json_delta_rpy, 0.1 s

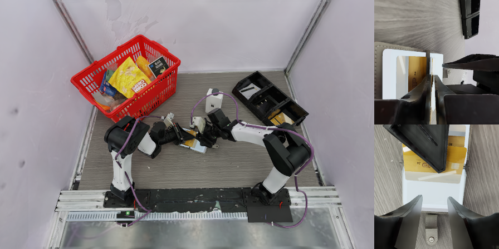R 270 -41 34, 20 63 -75, 96 -29 2, 40. L 296 15 27, 47 -83 -31, -9 -39 92, 4. Camera -171 10 952, 50 2 -86, -1 -100 -3

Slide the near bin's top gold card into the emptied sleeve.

{"left": {"position": {"x": 0.0, "y": 0.2, "z": -0.4}}}
